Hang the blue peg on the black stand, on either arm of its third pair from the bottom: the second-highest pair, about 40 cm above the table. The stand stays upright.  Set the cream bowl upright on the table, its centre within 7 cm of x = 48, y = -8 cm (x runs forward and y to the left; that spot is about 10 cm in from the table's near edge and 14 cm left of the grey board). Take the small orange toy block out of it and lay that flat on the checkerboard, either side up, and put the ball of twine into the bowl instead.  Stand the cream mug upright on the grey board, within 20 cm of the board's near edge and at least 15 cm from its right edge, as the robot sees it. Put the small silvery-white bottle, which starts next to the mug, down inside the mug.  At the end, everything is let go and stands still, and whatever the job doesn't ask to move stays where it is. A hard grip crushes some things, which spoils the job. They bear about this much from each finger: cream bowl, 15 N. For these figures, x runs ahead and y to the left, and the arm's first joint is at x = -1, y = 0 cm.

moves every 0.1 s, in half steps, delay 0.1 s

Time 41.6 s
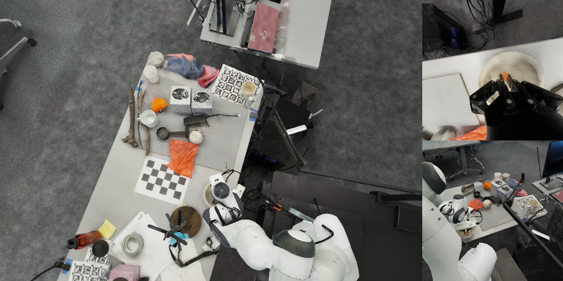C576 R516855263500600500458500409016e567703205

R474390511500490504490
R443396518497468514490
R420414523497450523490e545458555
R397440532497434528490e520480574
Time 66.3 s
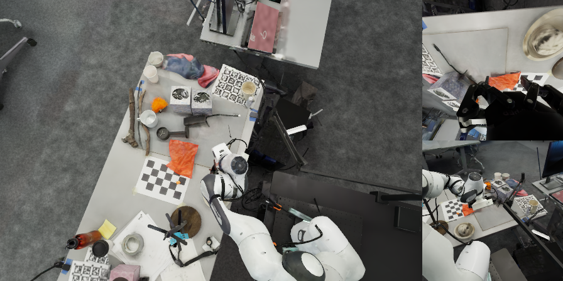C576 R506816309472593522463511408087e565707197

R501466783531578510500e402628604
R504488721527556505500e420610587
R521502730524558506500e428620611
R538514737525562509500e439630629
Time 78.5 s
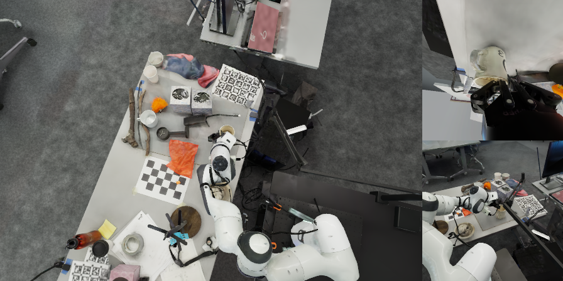C576 R515837348502578563400507494010e545748205

R495496506
R496496498
R498496495
R498496495
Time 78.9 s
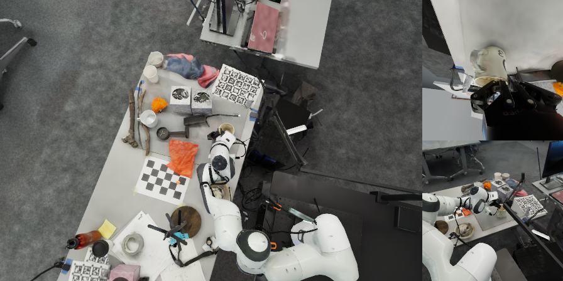C576 R515837350502576565400507495010e545750206

R498496495
R498496495
R498496495
R498496495
R498496495
R498496495
R500496496
R502498496
R505498498
R506498501
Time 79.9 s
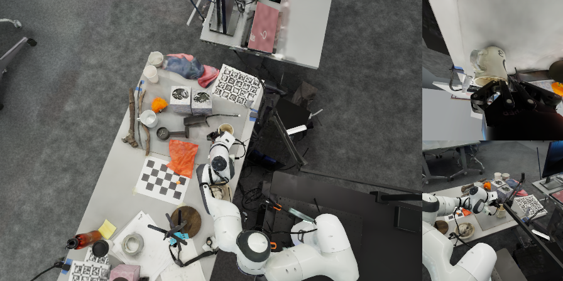C576 R514837349501576565400506494010e545750206

R506498501
R506496501498502499532
R506496501498502499532
R506496501498502499531
R505502496498500499521
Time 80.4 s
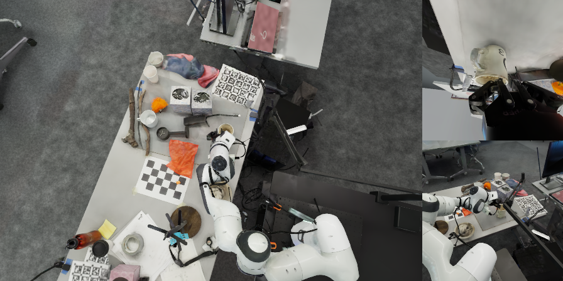C576 R514836350501576565400506494025e545750206

R502506492498500499511
R501506494
R499480493
R498452495
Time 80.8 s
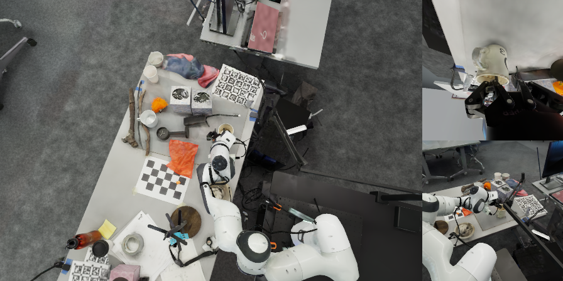C576 R515836349502576565400507495042e545749205

R517424516497506501500
R536406535495512502500
R574426570494526503500
R604454602492538507500
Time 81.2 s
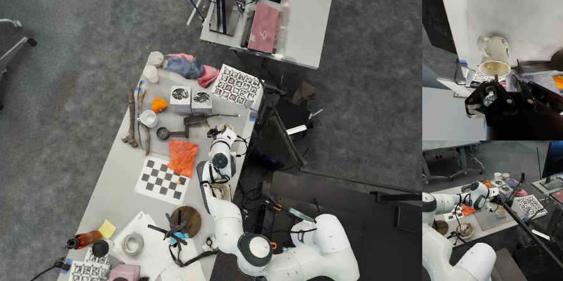C576 R518825353504576565400507499042e545747207

R623480628491544509500
R626494643494548508500
R619496653494548508500
R611496655496548507500
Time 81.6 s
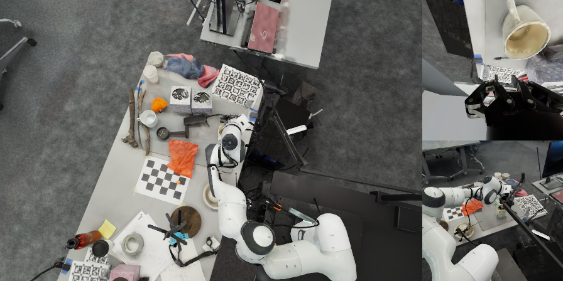C576 R540822370515580558402503522042e546746220

R599498647497544505500
R591502640498542504500
R568506612500532500500
R546508589501524498500
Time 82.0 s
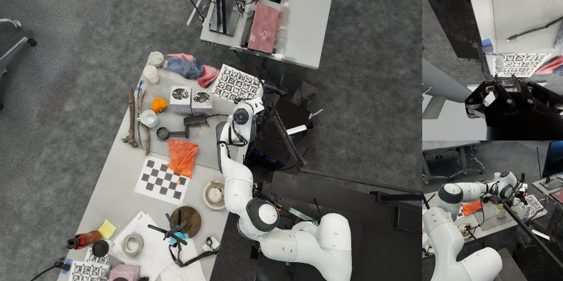C576 R557820389523583551409500542042e550747238

R518510557502514496500
R498512535503508495500
R488510519503504495500
R488510514503504495500
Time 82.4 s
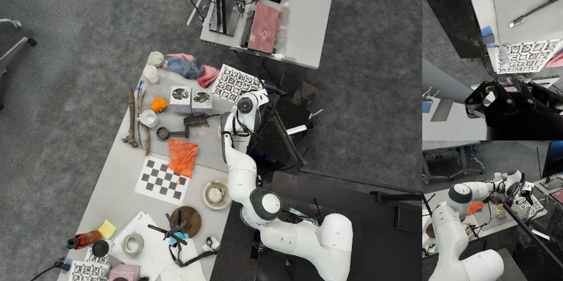C576 R560821394525583549412499547042e552750245

R493508512503504495500
R498506512503504495500
R500506513503502495500
R501506512
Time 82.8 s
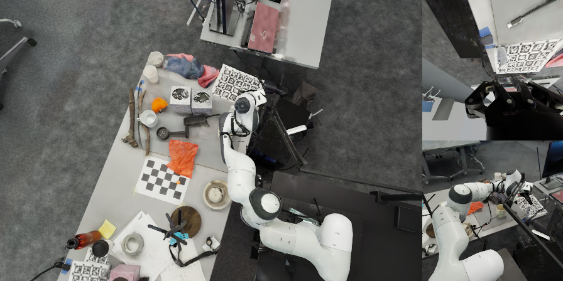C576 R559821395527583550412500548042e552751246

R503504508
R502500505
hold
R498496499
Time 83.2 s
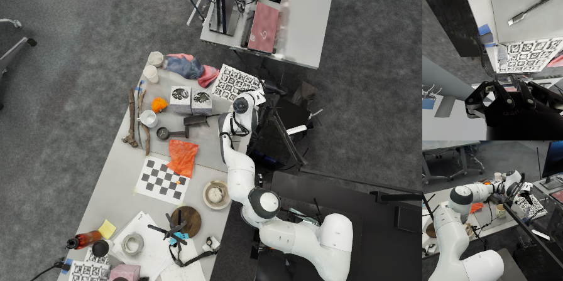C576 R559822396528582550412501548042e552753247

R497496496
R497498496
R497500496
R498500495
R498500495
R497500496
R497500496
R499524497499500502508
R499548497499500502508
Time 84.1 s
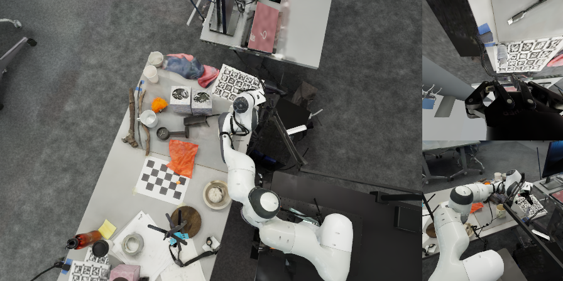C576 R559822396528582550412501548042e553753247

R499564497499500502507
R502572501
R504566509
R503560515507498499500e509522518
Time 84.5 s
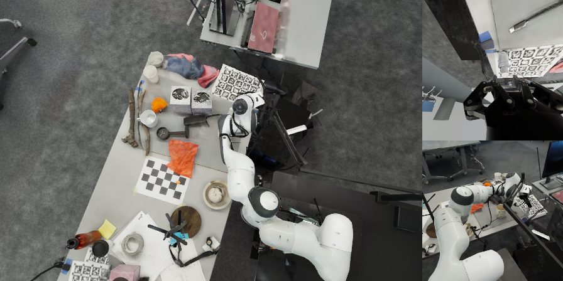C576 R559829394528584547413502548050e553754247

R501542519509498500500e507516517
R501526519508498502500
R501510519506500501500
R500502518
